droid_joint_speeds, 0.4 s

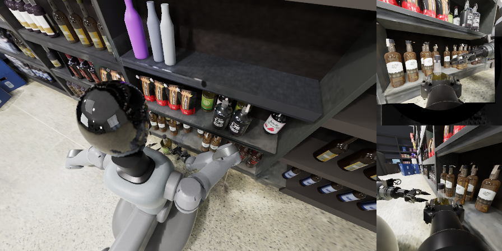R joints -170 -69 71 90 67 35 21, 387 143 249, 37 88 -30, 92 -39 0, 58. L joints 83 -38 8 -83 -33 -46 -4, 348 244 212, 88 -45 -15, -46 -89 0, 60. Camera -107 -260 1367, 54 25 -80, 42 -91 0

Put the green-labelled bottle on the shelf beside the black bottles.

[-0.05, -0.14, 0.05, -0.15, 0.10, -0.03, -0.04, 0.40, -0.12, -0.07, 0.00, 0.05, -0.04, 0.09, 0.07, 0.38]
